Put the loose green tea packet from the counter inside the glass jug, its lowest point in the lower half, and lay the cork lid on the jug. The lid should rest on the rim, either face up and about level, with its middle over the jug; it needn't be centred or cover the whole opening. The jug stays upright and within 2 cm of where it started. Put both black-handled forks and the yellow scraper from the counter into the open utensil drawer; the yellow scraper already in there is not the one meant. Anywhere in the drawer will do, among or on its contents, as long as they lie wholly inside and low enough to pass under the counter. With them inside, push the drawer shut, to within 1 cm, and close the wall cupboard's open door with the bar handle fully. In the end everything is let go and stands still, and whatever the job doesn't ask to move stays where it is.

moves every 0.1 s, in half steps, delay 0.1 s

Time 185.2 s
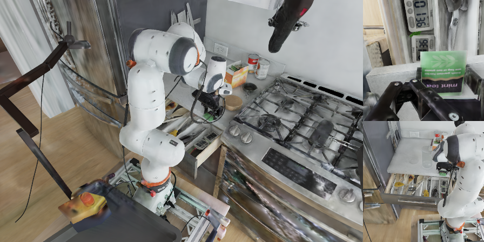C544 R538712478500600500436500577066e483576401

R501498502500502500515
R501498502500502500511
R500498500
R500496500
R492468493
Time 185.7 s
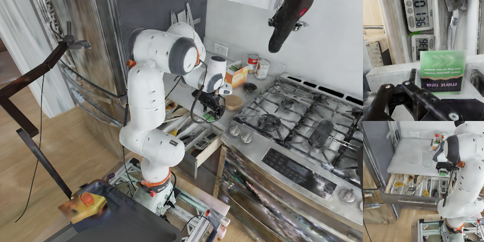C544 R538712478500600500436500577081e483576400

R485440486500500500500
R443444457499496498500
R402460429496494498500
R361484414495494496500
R340502412494494495500
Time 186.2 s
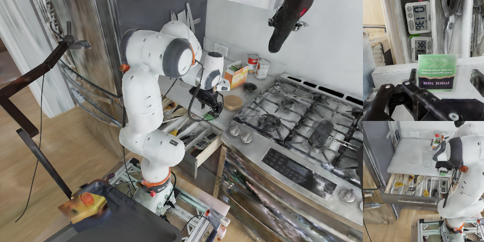C544 R533705475502600501434501575081e478573392

R331508424494494492500
R333510437496494491500
R337512452497494490500
R342514463497494490500
R346516470496496488500
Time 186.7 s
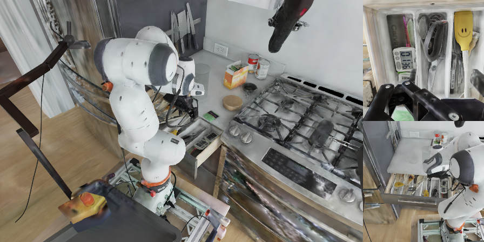C544 R501707465505600496430506571081e467572377

R346520478496498488500
R344524482494498489500
R344526484493498490500
R343532487494500492500
R343538490491502492500
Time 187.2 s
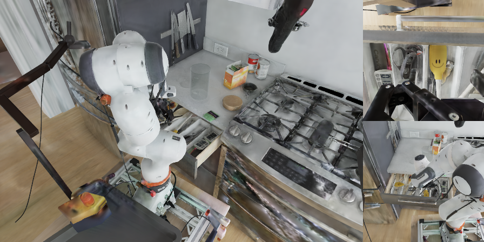C544 R472710463514599495427514567081e462572373

R342548496488504494500
R340556502485504494500
R344570512484504495500
R349584515482504493500
R386610515482506496500
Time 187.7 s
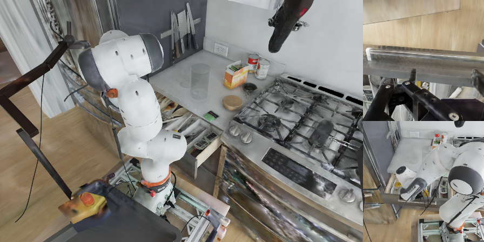C544 R445716462522597494428521566081e459573383

R422630513484506499500
R464618519487508502500
R489598526489508506500
R506564535492506506500
R517538542495504504500
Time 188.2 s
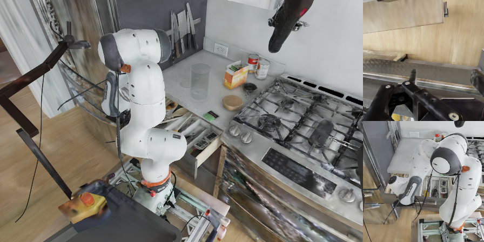C544 R436733464525596489429526566081e463578409

R522520546498504501500
R529512548502502499500
R547508567506502495500
R565506584510504493500
R579506599510504490500
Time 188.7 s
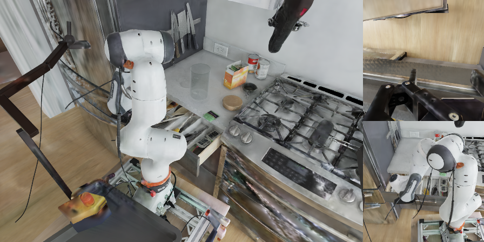C544 R441736471526596489429526566081e466581416

R587506607512506489500
R591506612513506488500
R592506613515506486500
R591506612515504486500
R589508609513504488500
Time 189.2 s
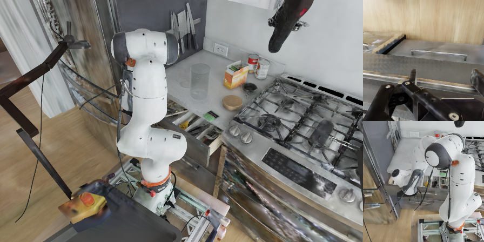C544 R456736488532595498431525568081e469584421

R587508607513504488500
R587510607513504488500
R586510605513504488500
R585510604513504488500
R569510589512504489500
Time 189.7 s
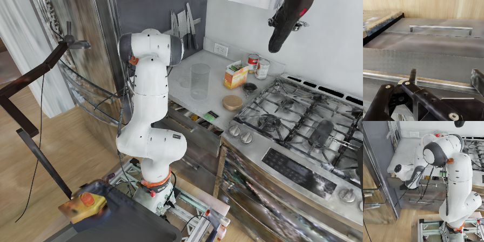C544 R472735504540592506433524570081e472587427

R554512572508504491500
R535512554504504495500
R523514540
R518516531
R518516527
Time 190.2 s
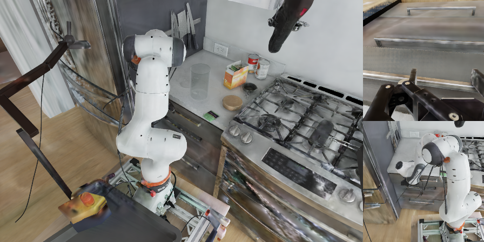C544 R481735515543590510436523573081e474591431

R521514524
R523512528
R522512523
R520510520
R515510516
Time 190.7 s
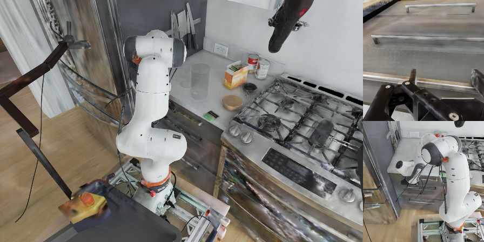C544 R482735517543590510436523573081e475592432

R512510513
R511510512
R510510510
R512510509
R508508507
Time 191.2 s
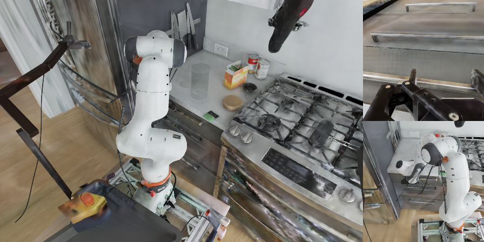C544 R483736519543590509436524573081e475593433

R505504504
hold
hold
R498496497
R498496497
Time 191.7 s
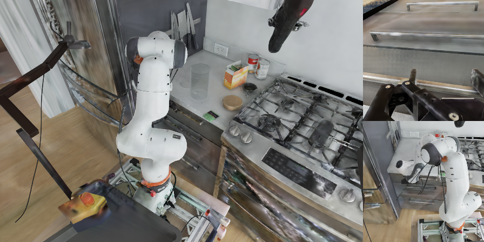C544 R484737519544589508436525573081e476594434

R498496497
R498496497
R498496497
R498496497
R499496498
R499496498
R478486471499498498460
R460476443496496498460
R476466418483488488460
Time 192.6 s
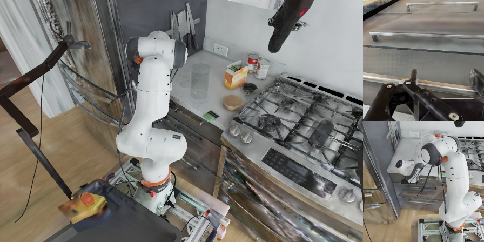C544 R483737519544590508436525573075e475593434

R501460397470480480460
R531458397463474470468
R548458404459470468477
R555462409460468463486
R557466415461464462495
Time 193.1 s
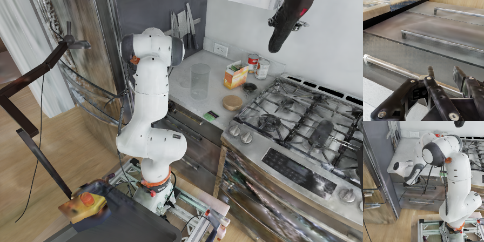C544 R487730506556583498433547558032e473589428

R557466420465462456500
R560466423468458454500
R561464425470458450500
R564462425472456449500
R563462428476454448500
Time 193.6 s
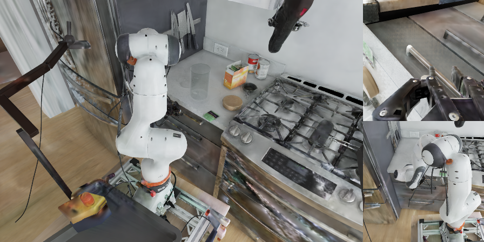C544 R499723493578562495442576530029e470587426

R565460429481454447500
R563460431485452446500
R560460430489452446500
R557464430494450445500
R555466429497448445500
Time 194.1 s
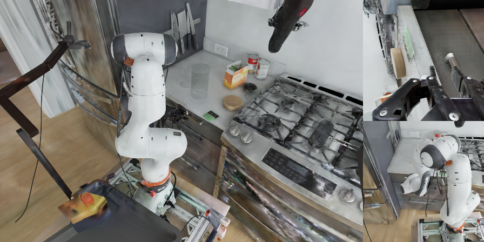C544 R512716481595531511469595505029e467587426

R556472438500450450500
R557482445502452456500
R561498472501464472500
R565510494501476484500
R555516507501484494500
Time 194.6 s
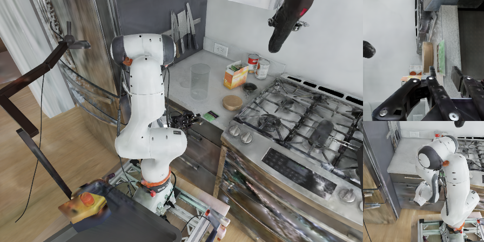C544 R524708473594501534499600500029e466588428

R546518511500490500500
R533522508501492504500
R526524505501494504500
R518528501499494506500
R510530497500496507500
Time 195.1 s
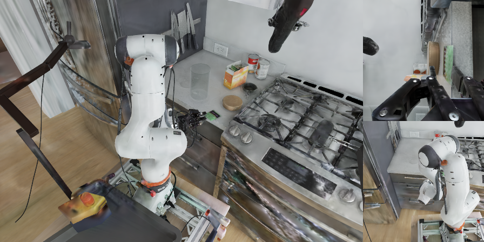C544 R532706475593497538503600500029e468589429

R505530496499496508500
R504532495499496508500
R502532493499496508500
R502532493498496507500
R502530493498496507500
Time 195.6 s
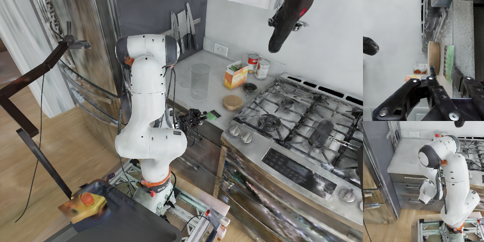C544 R533706476592497538503600500029e469590430

R502524493499496506500
R499514496
R498506497
hold
R497496500
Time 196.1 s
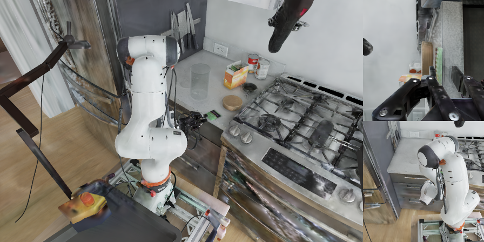C544 R533710475592500539500600500029e469591432

R497494500
R497494500
R497494500
R497494500
R497494500
R498494501
R498494501
R498494501
R500496500
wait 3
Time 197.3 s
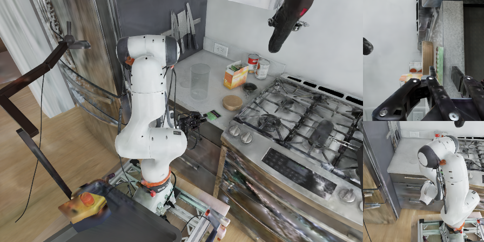C544 R533710475592500540500600500029e469591431

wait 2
R504500502498500501470
R507498502498500501470
R507498502498500501472
R504500502498502501481
R503502500498502501490
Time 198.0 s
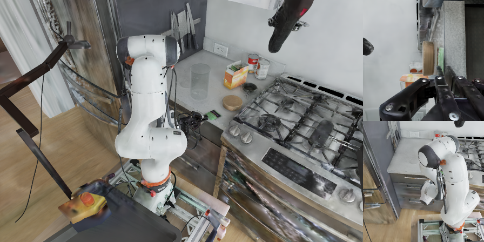C544 R533709475592499540500600501006e469590431

hold
R501482502
R498462501497504502500
R503430508492512516500
R507402512487520530500
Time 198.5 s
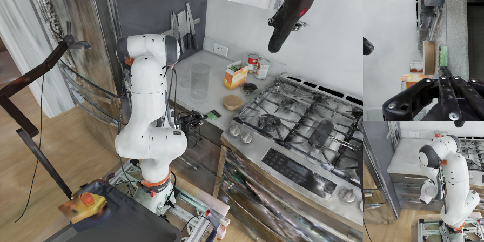C544 R533708476592501540499600500000e469588427

R513368518484528542500
R500500500500500500500
R500500500500500500500
R495546486500496493500
R496556491498496494500
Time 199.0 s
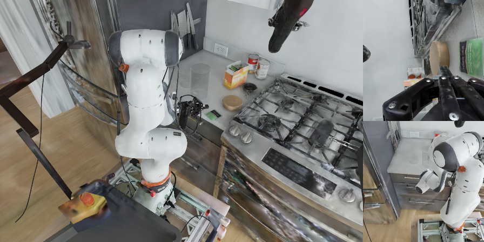C544 R534695479593515532486599495000e471577407

R498536501501498492500
R500514507504500492500
R501504512504500492500
R502500513504500492500
R503504510502500493500
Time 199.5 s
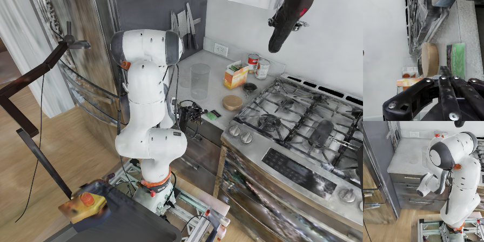C544 R533701478593515533487599494000e471579412

R503506508
R502506503
R503504500
hold
R503498498
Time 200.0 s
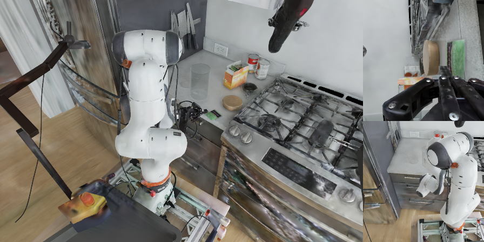C544 R533702479593512534489599495000e471581416

R503496498
R503496498
R500496497
R499496498
R499496498
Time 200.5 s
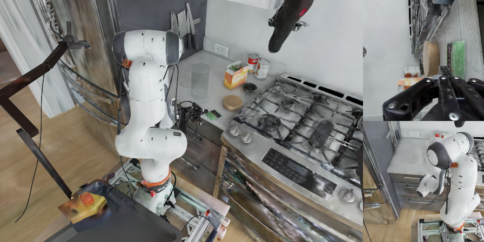C544 R534702479594512533489599495000e471580415

R499496498
R499496498
R499496498
R505496494498510514540
R510496487495518526540
R516496478491530542540
R519492476489536553540
R521490474490540560540
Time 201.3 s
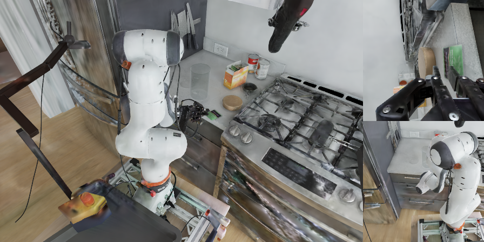C544 R535702477594523525478597495022e472578410

R519492476492540563540
R519494478495540564540
R515498484499540563538
R513504488504540562529
R512506493507542562521
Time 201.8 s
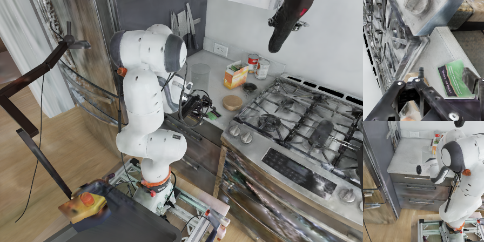C544 R540700471583556499444583503065e474574396

R512508499511542562513
R512508506513544560500
R511510514517544557500
R508510521519546556500
R507512530524548552500
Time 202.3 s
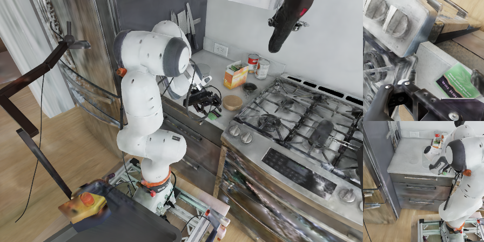C544 R543700469554583483423556529082e477573392

R506514538525550551500
R505518546527554547500
R502520553529556546500
R501528559533556540500
R499534563533556538500
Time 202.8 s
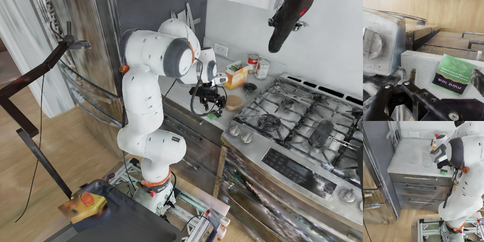C544 R542700472519597486427523564082e480574394

R503560550525542526500
R507584540515528516500
R509584528508514507500
R508576521504506505500
R506560518
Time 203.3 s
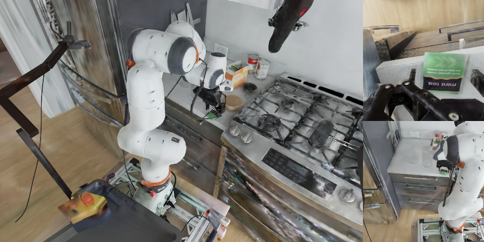C544 R541710478504600496441505580082e483576401

R505546516
R505530516
R505528514
R504526512
R504526512
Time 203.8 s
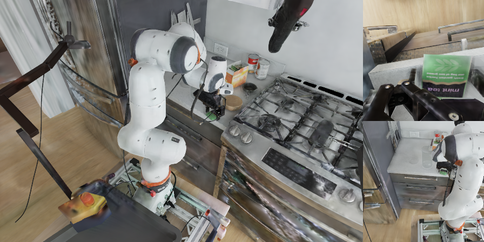C544 R541713478503600497441504581082e484577404

R504526512
R504526512
R504526509
R503526508
R505526506
R500500500500500500500
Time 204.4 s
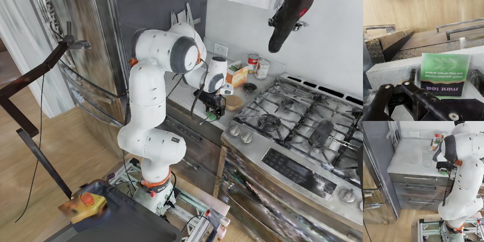C544 R542713479502600498441503581082e484577405

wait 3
R500494497501502502500
R502490496504502505500
R502490496504502505500
R502490496
R500488497
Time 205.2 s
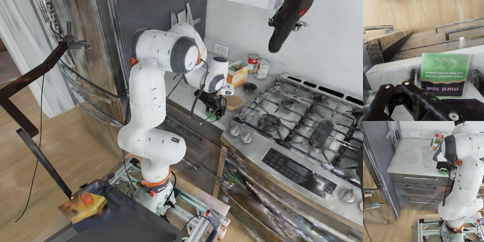C544 R542714479501600499442501581082e484577405

R499488498
R499488498
R499488498
R497488500
R497488500
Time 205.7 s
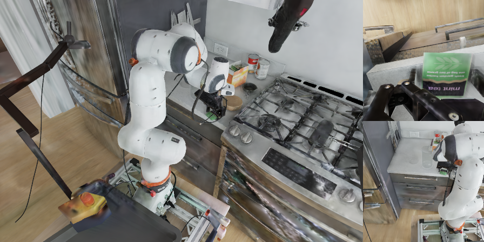C544 R542714479501600500442501581082e485577405

R497488500
R497488500
R497490500
R496492498
R495496496
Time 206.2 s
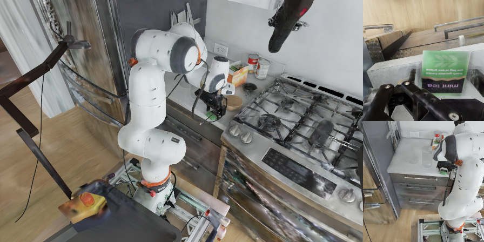C544 R542712480501600501442500581082e484577404

R496500495
R498502497
hold
hold
hold
